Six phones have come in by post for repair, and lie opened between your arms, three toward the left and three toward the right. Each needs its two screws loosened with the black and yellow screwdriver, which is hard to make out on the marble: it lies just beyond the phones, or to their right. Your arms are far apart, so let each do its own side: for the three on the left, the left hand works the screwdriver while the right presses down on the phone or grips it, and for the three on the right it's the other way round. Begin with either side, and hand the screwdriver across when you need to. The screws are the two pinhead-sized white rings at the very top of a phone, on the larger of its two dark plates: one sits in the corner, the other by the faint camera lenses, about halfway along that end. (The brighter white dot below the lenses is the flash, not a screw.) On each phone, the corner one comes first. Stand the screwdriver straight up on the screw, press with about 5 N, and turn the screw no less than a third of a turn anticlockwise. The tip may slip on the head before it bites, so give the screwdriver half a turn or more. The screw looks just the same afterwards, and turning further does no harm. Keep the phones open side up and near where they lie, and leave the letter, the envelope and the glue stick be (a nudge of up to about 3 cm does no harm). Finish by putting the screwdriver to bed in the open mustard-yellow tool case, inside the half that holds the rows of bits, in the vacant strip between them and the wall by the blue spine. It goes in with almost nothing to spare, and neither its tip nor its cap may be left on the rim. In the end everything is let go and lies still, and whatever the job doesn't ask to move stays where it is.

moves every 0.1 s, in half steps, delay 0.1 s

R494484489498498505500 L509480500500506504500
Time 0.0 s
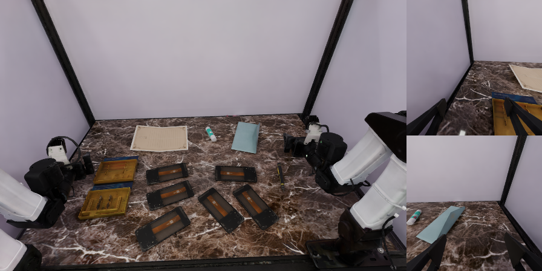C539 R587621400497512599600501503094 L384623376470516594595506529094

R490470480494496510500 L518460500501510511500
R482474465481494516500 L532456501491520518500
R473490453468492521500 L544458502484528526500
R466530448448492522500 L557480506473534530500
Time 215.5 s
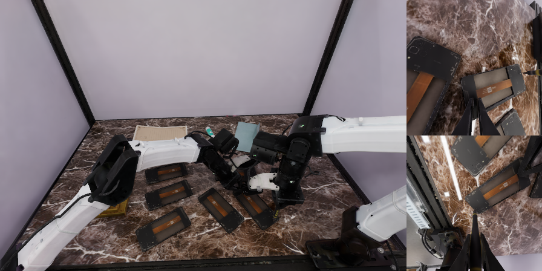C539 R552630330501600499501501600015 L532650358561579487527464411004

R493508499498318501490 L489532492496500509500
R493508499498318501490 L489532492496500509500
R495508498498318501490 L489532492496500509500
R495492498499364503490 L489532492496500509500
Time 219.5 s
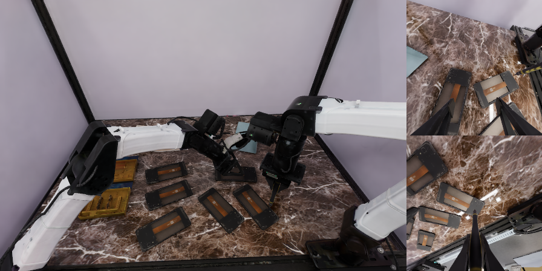C539 R549622338502600500583499444015 L529631369576565497514480403075

R496488565501538502490 L492462536530518471507
R496488556501532502490 L493472522524516476500
R496494565501538502490 L482490530522514477500
R495500568500540500490 L478498536524514476500
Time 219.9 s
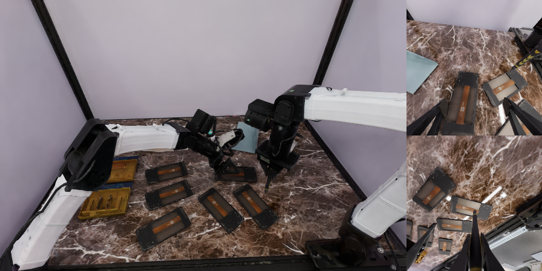C539 R548620348501600501571500430015 L526632374581558499506489401090

R491506586501548502490 L471510535526516477500
R491514595503554501490 L465514536529518478500
R494514566503538501490 L477502525524514481500
R491516565504536503490 L482506518520514483500
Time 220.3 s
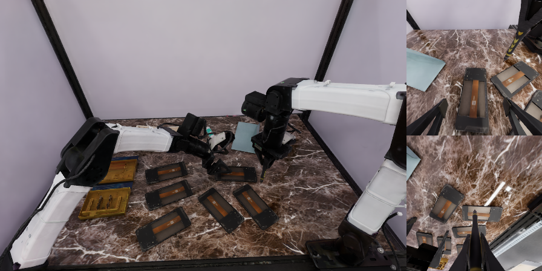C539 R547621359502600500553499415015 L521636380585552500501499400090

R493516565504534503490 L487510509515512485500
R492516567505536504490 L488516504512512489500
R495514550504526503490 L483530502508510494500
R496508527504514503490 L483536502503508496500
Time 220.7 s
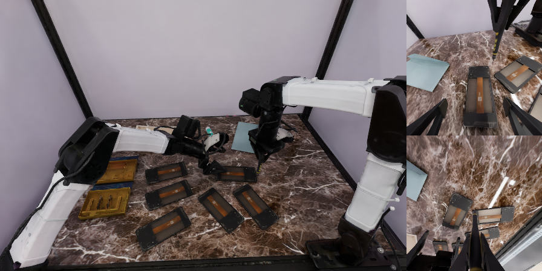C539 R546623367502600500538499408015 L518637381588548500497507400090

R497500515504506503490 L486540498499506498500
R498506514 L487544493494504501500
R499510512 L490548489490504503500
R499514512 L489548488489504506500
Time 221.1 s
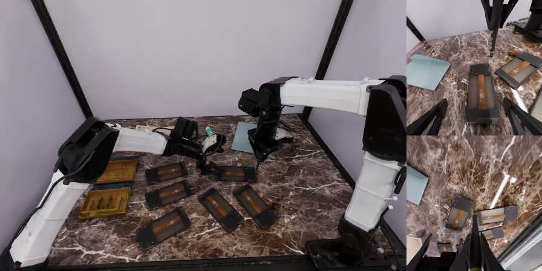C539 R545624369501600500534500406015 L517639382588547500495510401090

R500514509 L490544489489504506500
R504520507 L490542489489502506500
R505526504 L490542489488502506500
R506526503 L490540489487502505500
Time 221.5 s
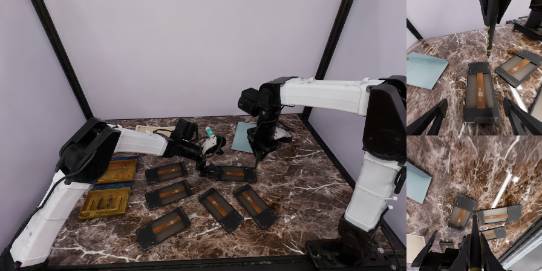C539 R544624370500600502534502406015 L516640382588547499494509401090

R507528501 L490540489487502505500
R507528501 L490538489487502505500
R509526500 L490536489487502505500
R509524500 L491534491488502504500
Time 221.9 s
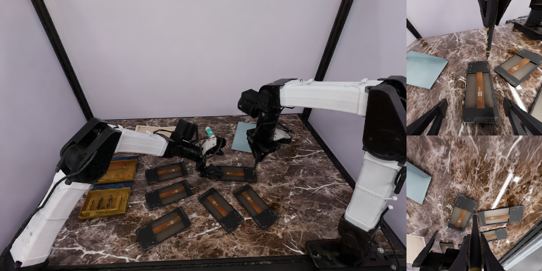C539 R544625370500600502534502406015 L516641381588548499494509401090

R509520500 L491532491489500506500
R509520500 L493520495493500504500
R509520500 L495506496
R509518500
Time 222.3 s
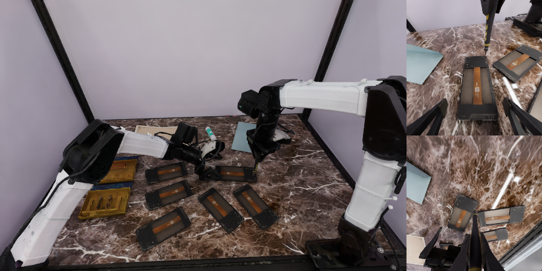C539 R544626370499600503534503406015 L515646380587549496493504400090

R508516498
R504510500
R503504501 L501496502
L501496502
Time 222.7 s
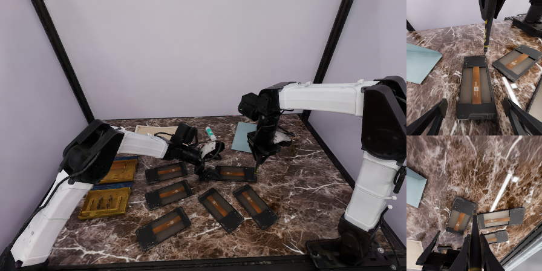C539 R545628370501600501533501406015 L515646380587550496493504400090

L501496502
L501496502
L501496502
L501496502
L501496502
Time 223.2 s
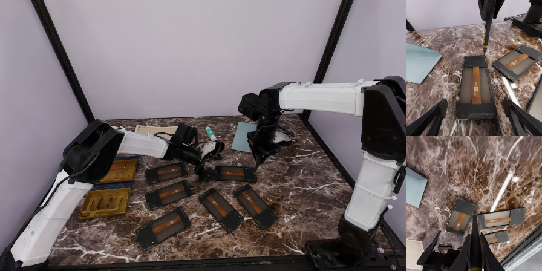C539 R545628370500600502533501406015 L515646380587550496493503400090

R501502502 L499502503
R500502504 L497508506498500501500
R501504506 L496516505
R500506509499500498490 L496524502496500502500
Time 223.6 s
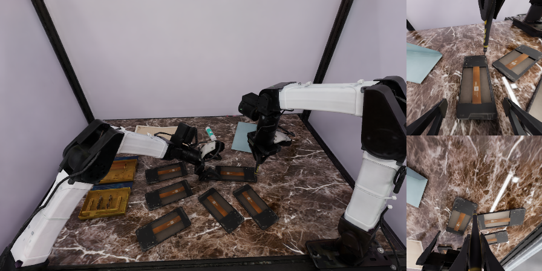C539 R545628370501600501534501406015 L515646380587550496493503400090

R499506507 L497532499496500505500
R498504505499500498490 L500536496496502505500
R497498506 L500530496
R497498506 L500524496496502502500
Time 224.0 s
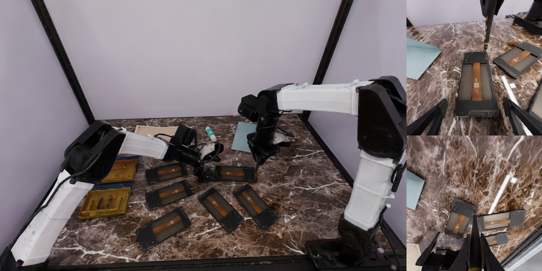C539 R546630370502600500534499406015 L514649380586551495494501400090

R497498506 L501520497496502502500
R497498506 L501518497
R497500506500500500490 L502518499
R497502506 L502514499
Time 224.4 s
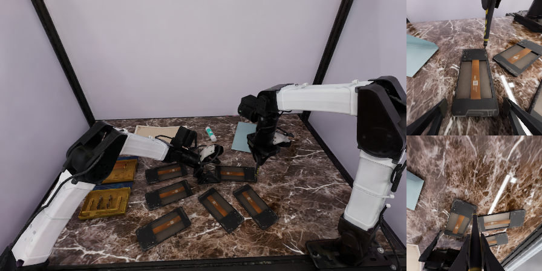C539 R546630370502600499534499406015 L514651380586551494494500400090

R498502505 L503510501
R498504505499500498490 L503508501
R498504505 L503508501
R498504505 L503508501
R498504505 L503508501
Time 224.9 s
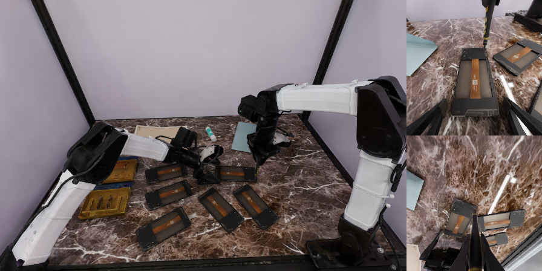C539 R546630370502600499534499406015 L514652380586551494493499400090

R498504505 L502508499
R498504505 L501508497
R497504504 L499506498
R499504503 L499506498499498503488
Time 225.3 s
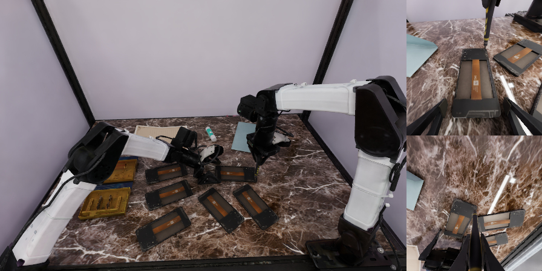C539 R546630371503600499534498406015 L514652380586551494493499400090

R499504503 L499504498499498503488
R499504503 L499504498499498503476
R499504503 L499502498499498503483
L499502498499498503489
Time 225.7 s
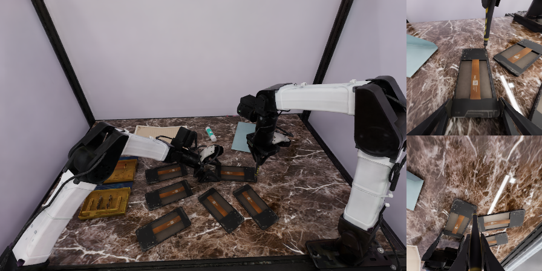C539 R546630371503600499534498406015 L514652380586551494493500400073

L499502498499498503490
L497502499499498503490
L498502501499498503490
hold
hold
L496502502
L496502502
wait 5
R500508500
R500512500
R500516500
R500518500
R500518500498454501490
R501518502498406501490
R499518503498366501490
R499518503498344501490
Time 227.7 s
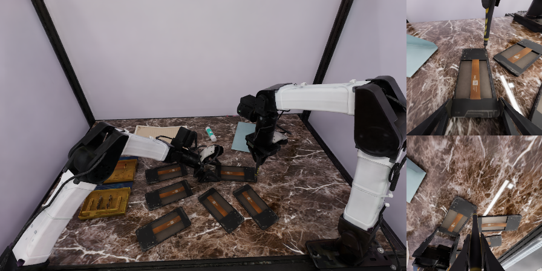C539 R546630371502600499554498416015 L514652380586551494493500400073

R499518503498334501490
R496518502498328501490
R496518502498324501490
R496518502496324500490
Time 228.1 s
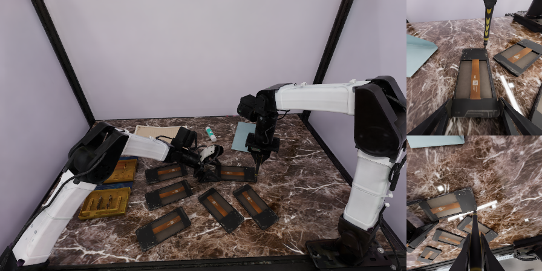C539 R546630371502600499597498475015 L514652380586551494493500400073

R496518500496322500490
R496518500496322500490
R495518498498322501490
R495518498498322501490
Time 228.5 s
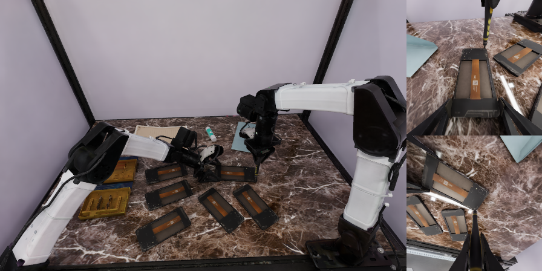C539 R546630371501600499590499544015 L514652380586551494493500400073

R494518497498320501490
R495518496497320499490
R496518497497320499490
R498516496497320499490
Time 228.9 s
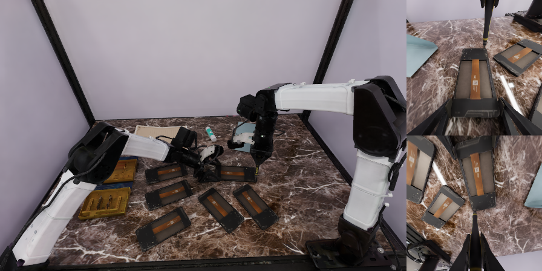C539 R546630371500600498519502598015 L514652380586551494493500400073

R500516496497320499490
R500518496497320499490
R500494496500368500490
R501470497503416501490
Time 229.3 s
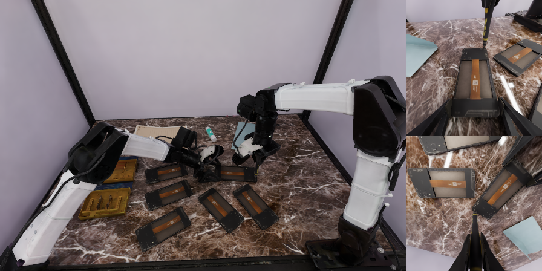C539 R546630371500600497442503582015 L514652380586551494493500400073

R501458497502456499490
R499448498500476500490
R501452511502500499490
R507464517501518502490
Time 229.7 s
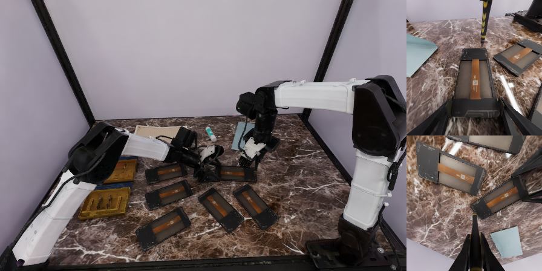C539 R545628373501600499424502565015 L514652380586551494493500400073

R511478521500532500490
R517482527501542502490
R513480529504546503490
R509478527505544504490
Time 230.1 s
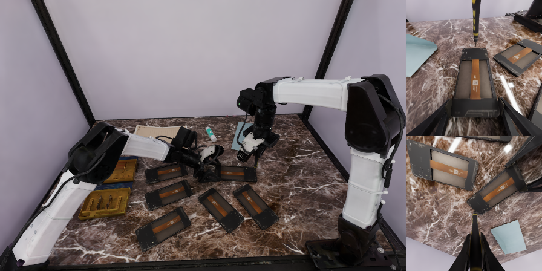C539 R546628378501600498431502573015 L514652380586551494493500400073

R505476522505538504490
R502476512505542504490
R498476505505548504490
R497476499505588504490
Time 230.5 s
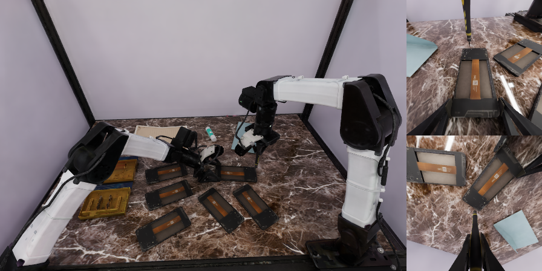C539 R548628381501600499445502583015 L514652380586551494493500400073

R497476499505624506490
R497476499505652506490
R497478499505668506490
R497478499505676506490
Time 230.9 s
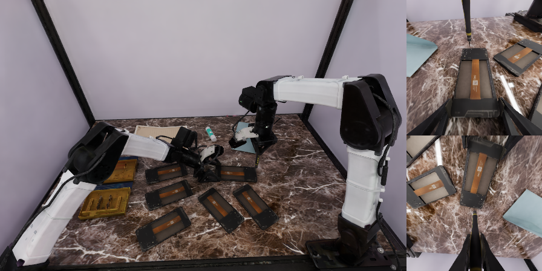C539 R548628381501600500493501600015 L514652380586551494493500400073

R497478499505680506490
R497480499505682506490
R497480499505684506490
R497482499505684506490
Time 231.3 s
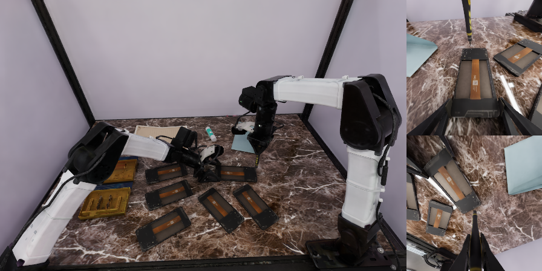C539 R548628381501600500566499575015 L514652380586551494493500400073

R497482499505686506490
R497482499505686506490
R497484499505688506490
R497484499505688506490
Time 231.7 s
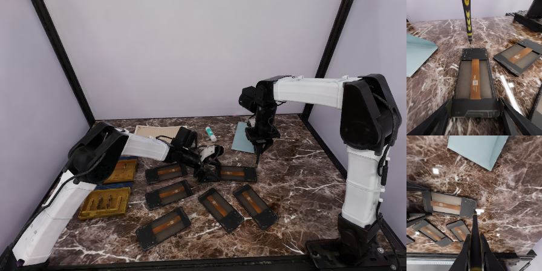C539 R547628381502600501600498504015 L514652380586551494493500400073

R497484499505690506490
R496486497504690507490
R496486497504692507490
R498492496503646505490
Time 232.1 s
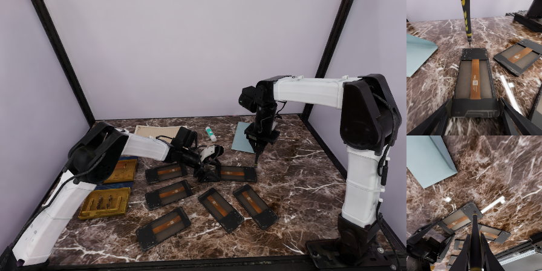C539 R547628381503600501572499431015 L514652380586551494493500400073

R498498496503600505490
R499500494502558504490
R501502493500532504490
R502498490499520503490
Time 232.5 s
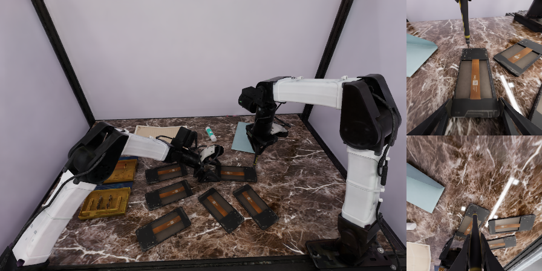C539 R546629382502600502534501406015 L514652380586551494493500400073

R502494490499512503490
R502490490499510503490
R501490488499508503490
R501490488499508503490
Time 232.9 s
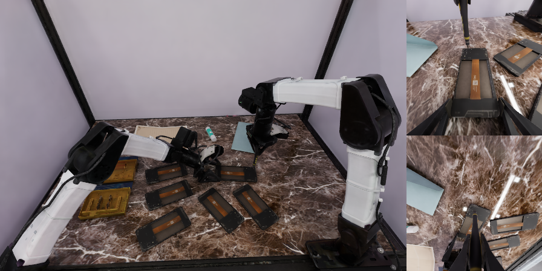C539 R546630382502600502530501404015 L514652380586551494493500400073

R502490490
R501488493
R500486496
R502486495
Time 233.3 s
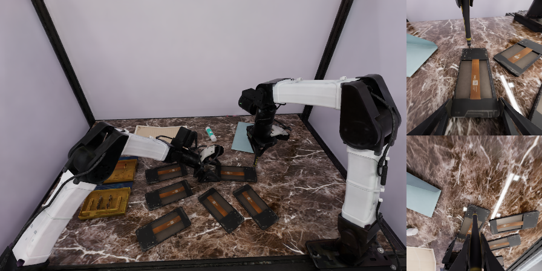C539 R547630381502600501527500404015 L514652380586551494493500400073

R500488496
R503490496
R501496497
hold
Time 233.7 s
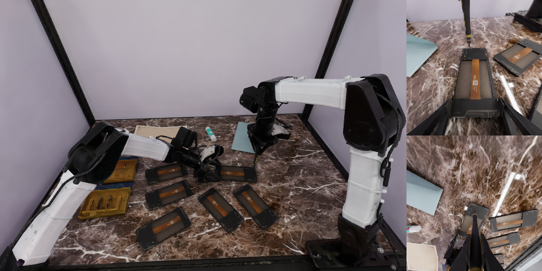C539 R546628381501600502526502403015 L514652380586551494493500400073

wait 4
R501504502
R501506502499498498490
R503508501
R503510501
R503510501496498497490
R503512501
R503514501
R503516501
R504518503
R504518503495498496490
R503520501495498496490
R502520504495498496490
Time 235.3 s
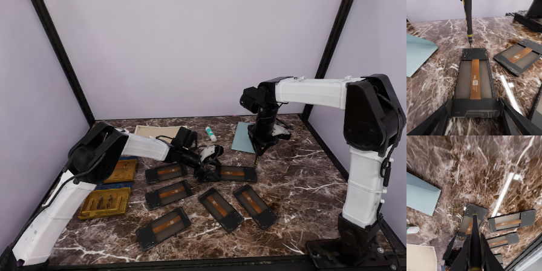C539 R547628380501600501526501403015 L514652380586551494493500400073

R502520504495498496490
R502518504
R502516504
R502514504
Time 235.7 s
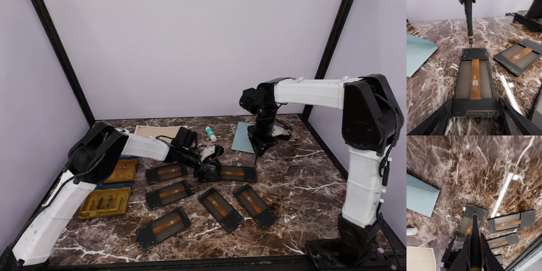C539 R547629380502600500526500403015 L514652380586551494493500400073

R502512504
R502512504
R502506504
R502506504
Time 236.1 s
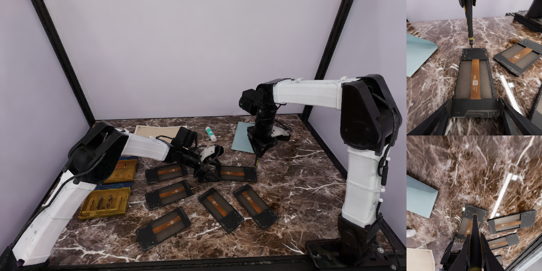C539 R547630380502600499526499403015 L514652380586551494493500400073

R502506504
R502506504
R502506504
R502506504
R501506502
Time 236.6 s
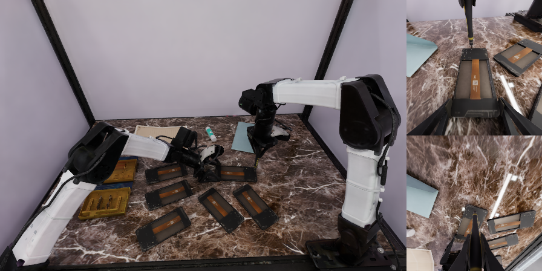C539 R547630380503600499527498404015 L514652380586551494493500400073

R501504502
R501504502
R501504502
R501504502
R501510502
R501516502
R501520502
R503522501
R503522501497454499490
R503522501497406499490
R503522501497366499490
R501522502497346499490
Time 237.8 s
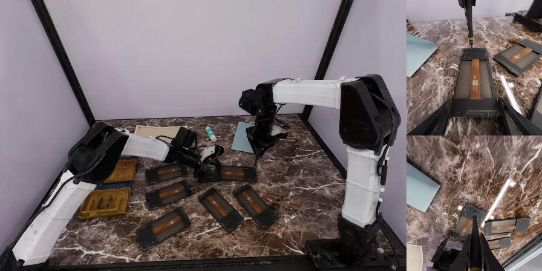C539 R547630380502600499548498412015 L514652380586551494493500400073

R501522502496334500490
R499522503496328500490
R498522501496326500490
R498522501496324500490
